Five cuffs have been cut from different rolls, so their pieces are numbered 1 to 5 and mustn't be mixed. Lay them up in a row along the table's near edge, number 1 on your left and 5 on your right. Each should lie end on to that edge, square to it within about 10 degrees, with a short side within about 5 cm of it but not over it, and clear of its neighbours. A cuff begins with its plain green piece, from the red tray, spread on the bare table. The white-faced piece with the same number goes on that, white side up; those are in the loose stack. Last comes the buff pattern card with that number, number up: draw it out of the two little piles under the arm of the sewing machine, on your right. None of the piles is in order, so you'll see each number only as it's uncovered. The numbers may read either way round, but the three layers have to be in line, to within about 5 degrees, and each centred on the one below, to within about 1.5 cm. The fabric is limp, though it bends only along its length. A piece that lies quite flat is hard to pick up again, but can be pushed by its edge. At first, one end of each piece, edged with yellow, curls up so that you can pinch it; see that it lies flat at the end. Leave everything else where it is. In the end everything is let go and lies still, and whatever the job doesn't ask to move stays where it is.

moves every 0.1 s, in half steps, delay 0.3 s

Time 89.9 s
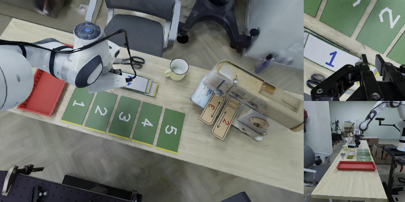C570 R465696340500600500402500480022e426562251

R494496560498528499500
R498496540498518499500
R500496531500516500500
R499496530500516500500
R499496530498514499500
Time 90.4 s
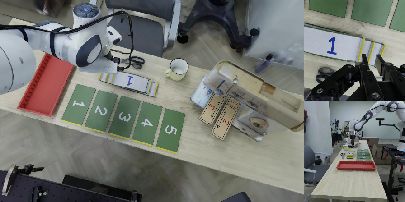C570 R462696358500600499400500507022e424573260

R499498523498512499500
R503496513500506500500
R502496510500504500500
R501496511500506500500
R500496516498508499500
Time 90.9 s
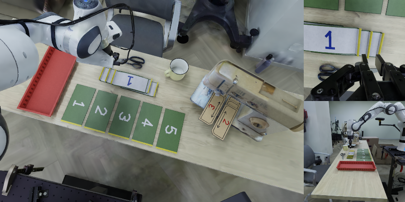C570 R461696364499600499402500517022e424578263

R501496514498508499500
R501496514498508499500
R502496510
R502496504
R504496501
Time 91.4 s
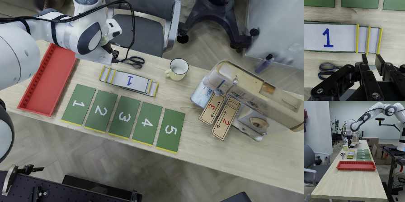C570 R460696367499600499403500523022e424581265

R504496498
R504496498
R503496500
R501496498
hold
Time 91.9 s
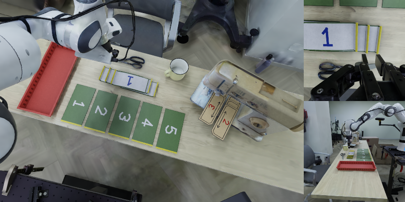C570 R460696368499600499403500524022e424582265

hold
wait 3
R507522495
R512546489
R516568487
R515572489
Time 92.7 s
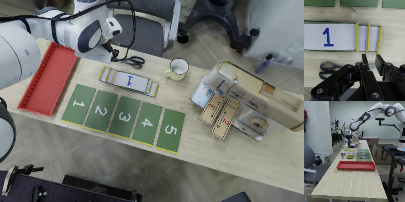C570 R461696367500600498403500524022e424583265

R513566490
R512560492
R508550494
R504532498
R500526503
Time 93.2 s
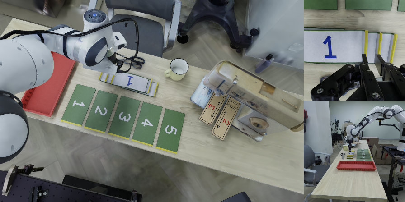C570 R465714363500600498403501524022e426589268

R500526503
R500528503
R502522504
R499514504
R499516504
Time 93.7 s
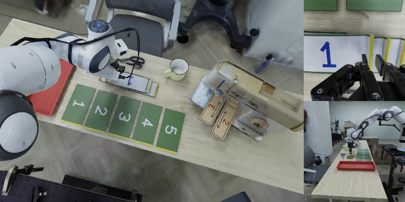C570 R466721362500600498403501524022e427593269

R499518504
R499518504
R499512504
R499506504
R499504504
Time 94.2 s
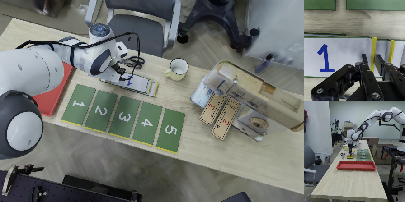C570 R466725362500600498403501524022e427596270

R500504503502500501478
R500504503502500501478
R500504503502500501482
R499502502502500501492
hold
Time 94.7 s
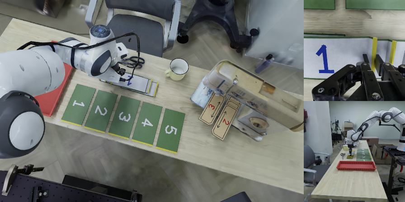C570 R466726362500600499403501524008e427597271

hold
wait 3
R503478500
R507452498
R519416493
R529398487
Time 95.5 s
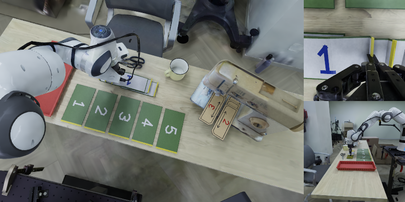C570 R466725363500600499403500524004e428594270

R544396485
R554404482
R569412477
R573414478
R566412480
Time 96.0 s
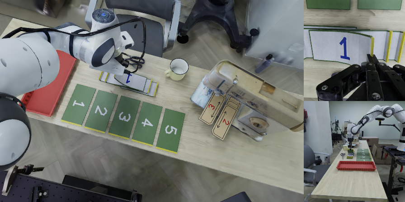C570 R475701361499600500403499524004e430582265

R559410482
R537420487
R522432489
R492456494498488499496
R478472495498474499496
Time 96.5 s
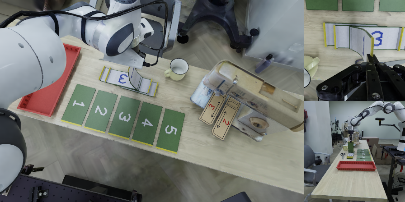C570 R491679357499600500403499524004e435573259

R458488494498466499496
R451494496498464499496
R447498495498464499496
R447498495500462500496
R450498495500462500496
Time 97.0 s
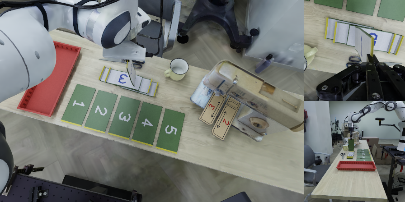C570 R484673357500600499400500500004e434567255

R450496495500462500496
R447496495498462499496
R446496497500464497496
R449498496501464498496
R449498496500462500496
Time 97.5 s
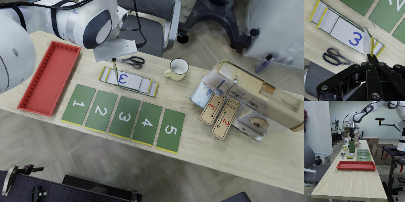C570 R469673357499600499407499464004e430563252

R450498495500462500496
R449496496498462499496
R447496495498462499496
R450498495498464499496
R451498496500464500496
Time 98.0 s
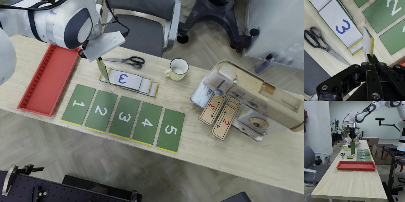C570 R455673357500600499426499433004e427561250

R451498496501464498496
R471496497501480498496
R478496495498484499496
R480498496498480499496
R471498497500480500496
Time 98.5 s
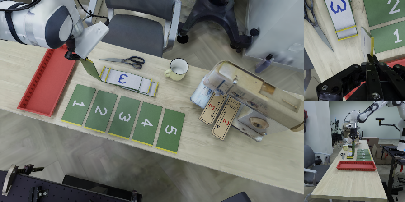C570 R441673357500600500450500414004e424559248

R480496499500486500496
R490496497498488499496
R490498497498490499496
R487498497498490499496
R488498498500490500496
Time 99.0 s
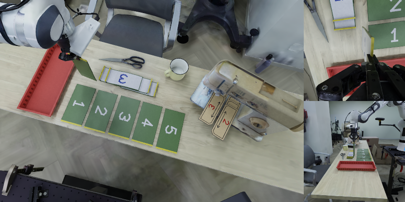C570 R436673357500600500464500407004e423558248

R490496497500490500496
R490496497500492500496
R495496496
hold
R504498498
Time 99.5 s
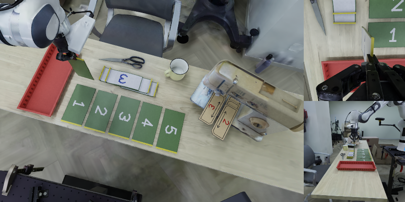C570 R432673357500600500473499404004e423558247

R504498498
hold
hold
hold
hold
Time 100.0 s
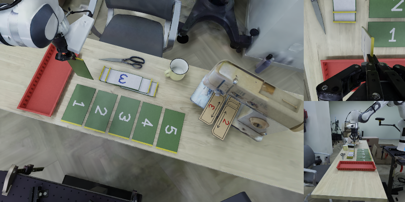C570 R432672356500600499473499404004e423558247

hold
R499520494
R498540490
R496554486
R493552486
R489538473
R486530460
R484528448
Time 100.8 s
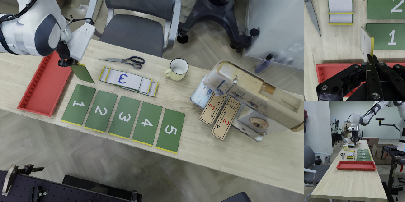C570 R432682353501600499473499404004e422559248

R482530441
R483534445
R484534448
R485536446
R483538445
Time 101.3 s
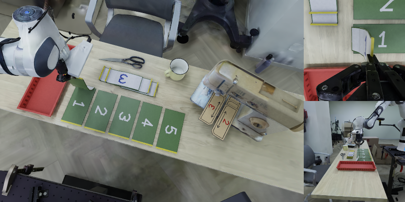C570 R428690340500600499473499404004e422556245

R484540448
R484542450
R486544452
R487548453
R486550454
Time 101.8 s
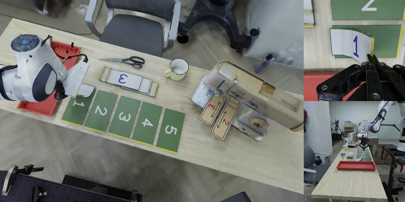C570 R425700326500600499473499404004e420554243

R486552457
R487550463
R488550467
R492544475
R494538482
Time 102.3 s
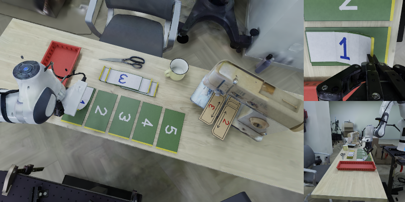C570 R421713313500600499473499404004e419557245

R498528490
R498524493
R497520495
R495516496
R497510497500498500518
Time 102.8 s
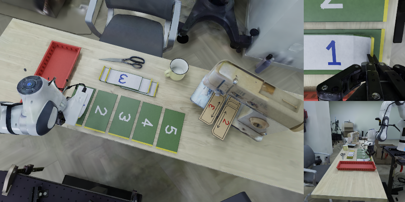C570 R420722308500600499473499404004e419561250

R498504499500498500518
R496502486500500500517
R493504474500500500507
R491504470
R493508481
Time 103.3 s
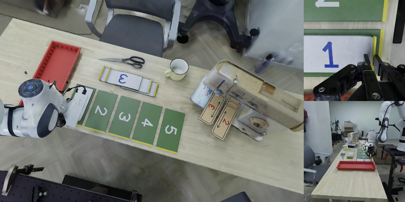C570 R419724307500600499474499403022e418562251

R496512489
R498514493
R497512495
R497512495
R497514497
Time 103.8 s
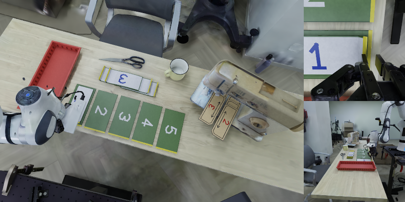C570 R418726301501600499474499403022e418562251

R497516497
R499510502
R499504502
hold
hold
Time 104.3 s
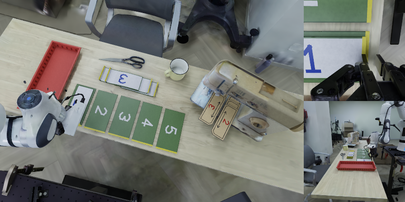C570 R418728300501600499474499403022e418564252

hold
hold
hold
hold
hold
R504482514500508500500
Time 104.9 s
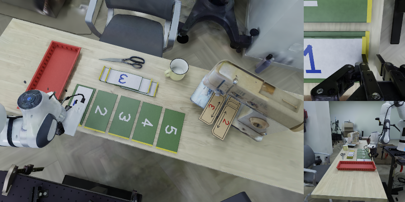C570 R418728300500600499474499404022e418563252

R511460525500516500500
R521446543500528500500
R528448551500536500500
R528458557498538499500
R528458557498538499500
R527452556500538500500
R529452555500538500500
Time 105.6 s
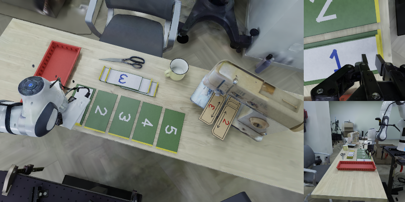C570 R424718311500600500449500414022e418559248

R529456555497536500500
R525456557497538500500
R527460556498536499500
R528464554498534499500
R527472556500536500500
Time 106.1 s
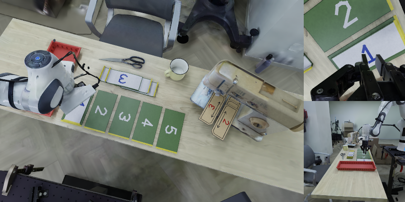C570 R431705326500600499421499438022e417558247

R530474558500536500500
R531484560498534499500
R530488561498534499500
R527494564500534500500
R531498562500534500500
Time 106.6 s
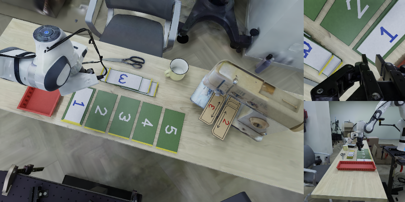C570 R439698341500600500405500467022e417562250

R531500562499534502500
R530498564499534502500
R518498538500518500500
R514498533498516499500
R514498533498520499500
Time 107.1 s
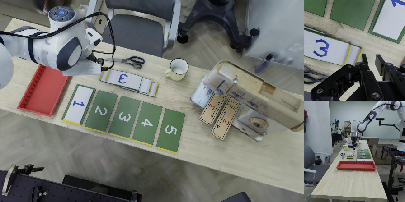C570 R447697357499600500400499500022e418571258

R521498541498520499500
R514500524499512502500
R509498518500508500500
R507496519500510500500
R509498520500510500500
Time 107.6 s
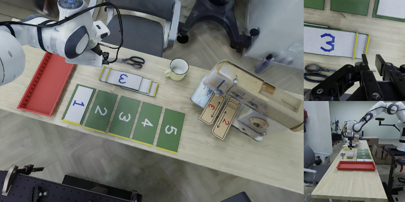C570 R451698365500600499401500514022e419578263

R508500515500508500500
R507496514500508500500
R505496512500508500500
R508498515500508500500
R508500512
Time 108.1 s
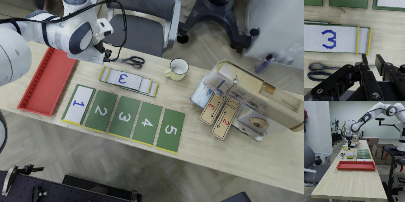C570 R452698369500600500402500522022e421582265

R502498507
R499496502
R500496500
hold
R505520494
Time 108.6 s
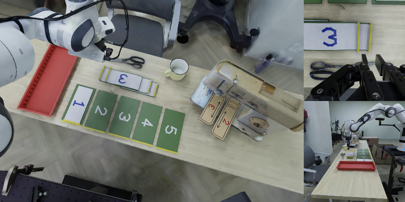C570 R453698371500600500403500525022e421585266

R509546489
R516568487
R515570489
R513564487
R507536495
R504532498
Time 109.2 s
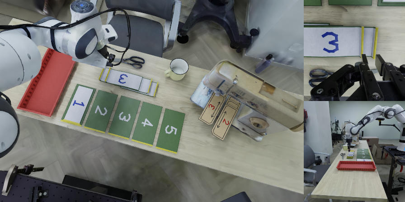C570 R456707368500600499403500526022e422588268

R503532497
R505536497
R504532501
R499520504
R500522503
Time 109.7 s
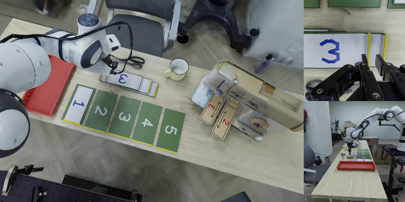C570 R458718366500600499403500526022e423593269

R503522503
R500516503
R499512504
R499514504
R500518503
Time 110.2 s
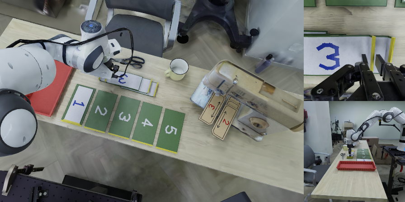C570 R458724366500600499403500526022e424597271

R500512503
R500504503
hold
R499502502499500502477
R499502502499500502477
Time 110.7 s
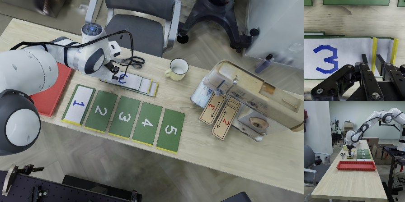C570 R458727366500600499403500525022e424599271

R500502503500500500481
R502502501500500500491
hold
hold
hold
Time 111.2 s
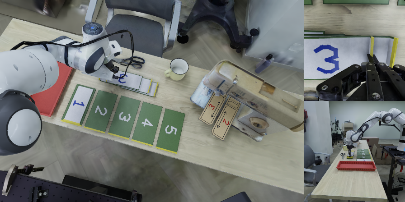C570 R458727366500600499403500525004e424599271

hold
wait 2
R504476498
R507450498
R519414493
R529398487
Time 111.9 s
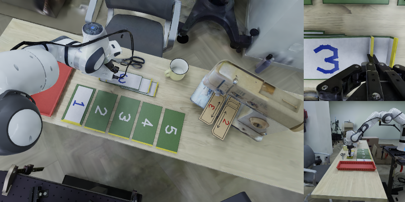C570 R458727366500600499403500525004e425597270

R545398483
R555402481
R568410478
R572412476
R566414480
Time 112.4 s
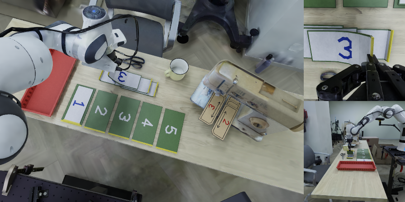C570 R465705365500600499403500526004e426585266

R558410480
R540418484
R526428485
R514458486500494500496
R510476485500488500496
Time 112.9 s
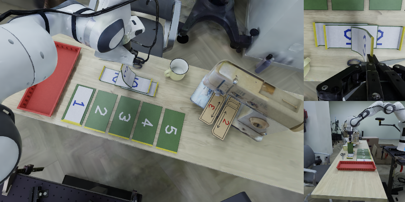C570 R483682360500600499403500526004e432575260

R507490482500476500496
R506490484501464498496
R503490484502462501496
R504492485502462501496
R506494484502462501496
